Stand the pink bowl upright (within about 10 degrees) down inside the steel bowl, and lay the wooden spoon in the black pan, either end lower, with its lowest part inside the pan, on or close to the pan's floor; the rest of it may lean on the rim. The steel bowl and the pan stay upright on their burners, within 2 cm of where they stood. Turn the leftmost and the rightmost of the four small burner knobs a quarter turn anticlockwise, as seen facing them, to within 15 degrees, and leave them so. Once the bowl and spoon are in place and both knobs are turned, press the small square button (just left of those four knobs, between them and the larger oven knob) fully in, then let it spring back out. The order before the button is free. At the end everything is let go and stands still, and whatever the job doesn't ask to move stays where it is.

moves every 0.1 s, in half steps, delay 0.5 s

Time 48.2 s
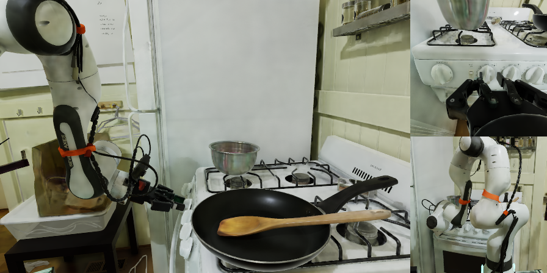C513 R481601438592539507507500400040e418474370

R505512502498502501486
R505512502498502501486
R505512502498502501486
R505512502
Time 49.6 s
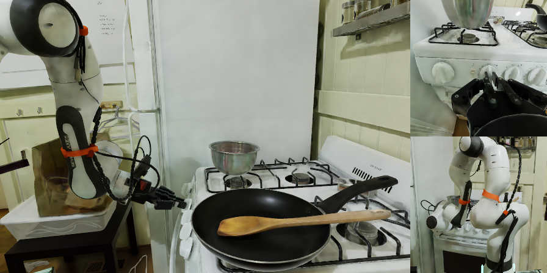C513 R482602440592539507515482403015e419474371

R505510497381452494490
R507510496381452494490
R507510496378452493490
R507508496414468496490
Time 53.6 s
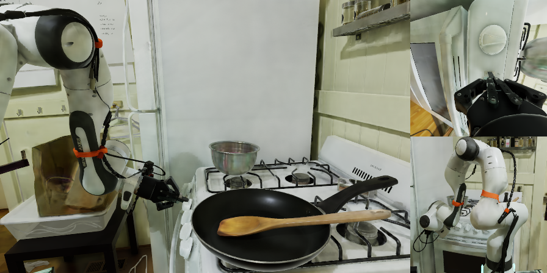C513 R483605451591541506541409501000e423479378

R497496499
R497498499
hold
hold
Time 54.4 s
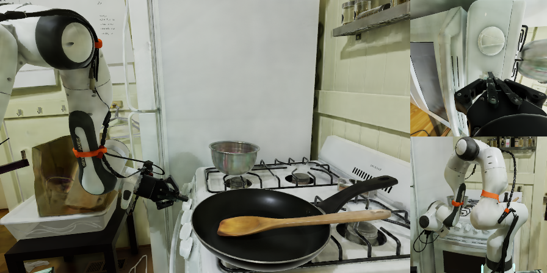C513 R483603451591540506540408503000e423479378

R505504497
R511506499
R516508500
R519510501
R518510504
R519510506
R522512507
R523512506
R522510507
R520510507
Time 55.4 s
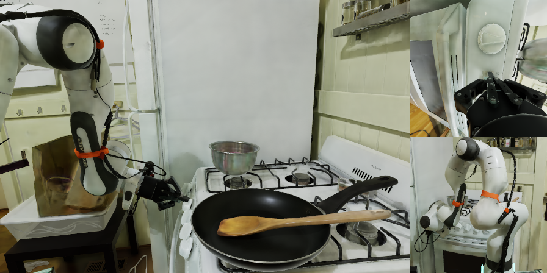C513 R484604451592540506540408504000e424480378

R520510507
R520510507
R520510507
R520510507
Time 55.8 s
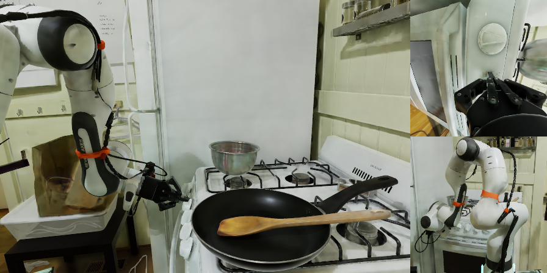C513 R485604451592540507539408504000e424480378

R520510507
R520510507
R494496506503502501540
R468482504503502501540
R451472501503502501540
R427432496502502499540
R412396488501502497540
R432402484501502497540
R457424482500500496540
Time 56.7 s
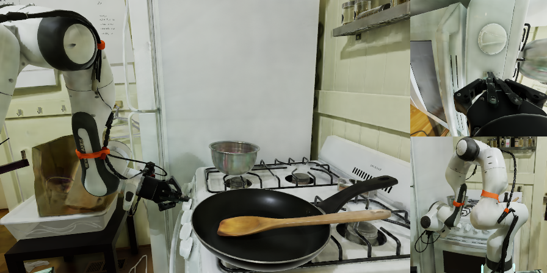C513 R484604451591540507540408504012e423479377

R481456481501500497540
R492484481500502500532
R494496485500502504523
R494498489500502504514
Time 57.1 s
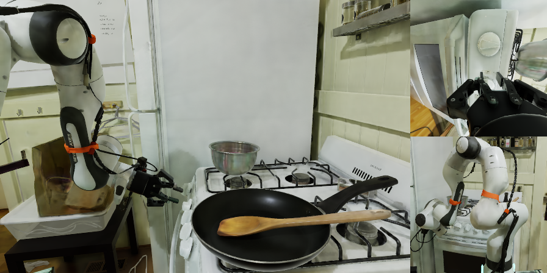C513 R474596453591541506541409503047e418476375

R496494493502502504506
R498492496
R497494499
R497496499
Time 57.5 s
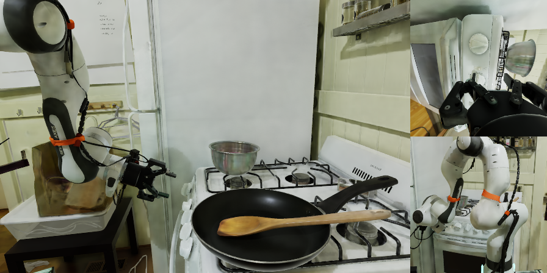C513 R472592451592538507538408504082e412472372

hold
hold
hold
hold
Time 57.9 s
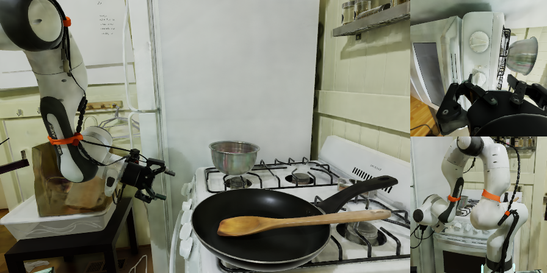C513 R471591451592540506540408502088e411472371

hold
hold
hold
hold
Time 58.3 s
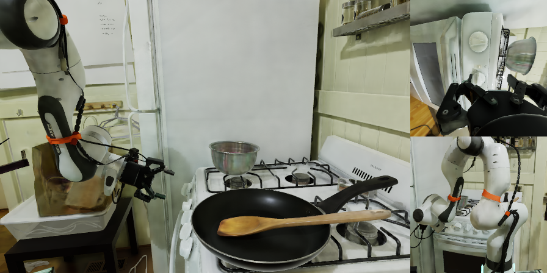C513 R471591450592540506540408502088e410471370

hold
hold
hold
hold
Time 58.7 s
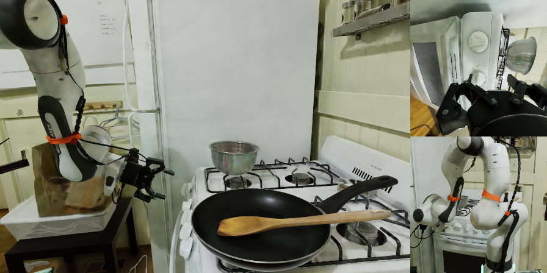C513 R471591450592540506540408502088e410471370

hold
hold
hold
hold
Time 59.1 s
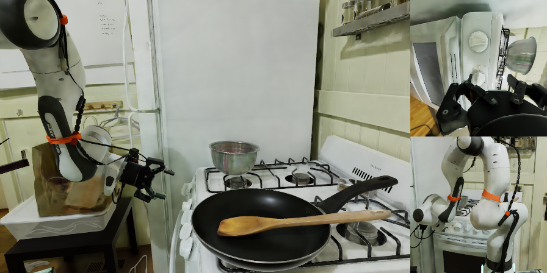C513 R471591450592540506540408502088e410471370

hold
hold
hold
hold
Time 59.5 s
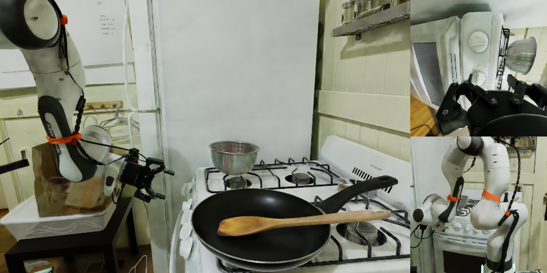C513 R471591450592540506540408502088e410471370

done
